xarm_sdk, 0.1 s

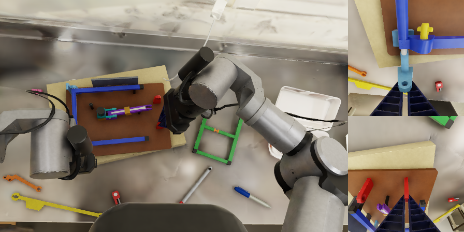R 391 -60 90, -4 26 -96, -99 -16 0, 8. L 248 165 64, -1 0 -100, 14 -99 0, 10. Camera 142 10 878, 32 -13 -94, 1 -99 14
right.set_servo_cartesian([390.8, -59.9, 90.3, 179.8, 15.3, -81.1])
right.set_gripper_position(65)
left.set_servo_cartesian([248.5, 165.4, 64.1, -179.9, 0.3, 8.1])
left.set_gripper_position(78)

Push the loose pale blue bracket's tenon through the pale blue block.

right.set_servo_cartesian([390.7, -59.8, 90.4, 179.9, 15.3, -81.1])
right.set_gripper_position(0)
left.set_servo_cartesian([250.0, 166.5, 63.3, -179.9, 0.7, 7.6])
left.set_gripper_position(0)
